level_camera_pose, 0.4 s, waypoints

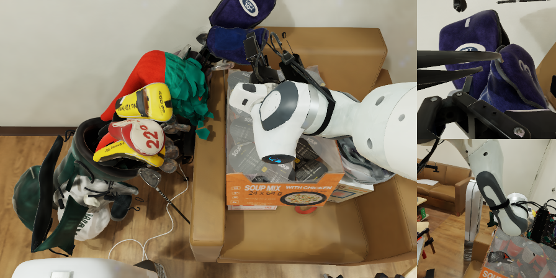R 129 577 575, -4 7 100, 50 87 -4, 89. Camera 906, 0 89 45, 100 0 0
R532644394496507600550587496089

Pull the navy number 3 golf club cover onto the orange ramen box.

R531647397496508600551586495088
